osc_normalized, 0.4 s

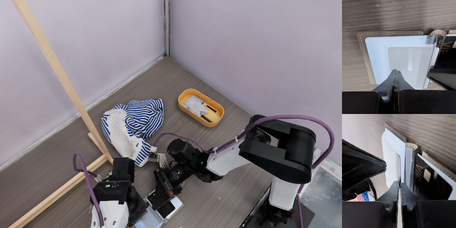R 276 -57 24, 25 86 -45, -3 -46 -89, 3. L 284 -2 32, 4 -7 -100, -5 -100 7, 0. Camera 148 6 759, 38 -39 -84, -71 -70 0

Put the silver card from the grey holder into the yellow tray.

[-0.012, -0.060, 0.000, -0.001, 0.000, 0.001, 1.00, -0.001, -0.002, -0.003, -0.002, -0.007, 0.000, 0.99]
